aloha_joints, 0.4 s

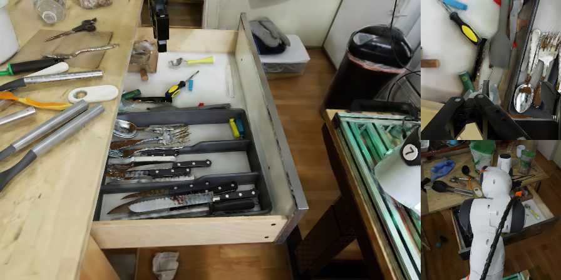R joints -22 26 -3 -99 2 125 -43, 605 -275 267, 1 1 -100, -29 96 0, 63. Camera 496 359 630, -4 -66 -75, -100 -1 6
[-0.380, 0.452, -0.057, -1.724, 0.042, 2.184, -0.757, 0.71]

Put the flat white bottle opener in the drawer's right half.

[-0.212, 0.526, -0.011, -1.580, 0.010, 2.104, -0.484, 0.71]
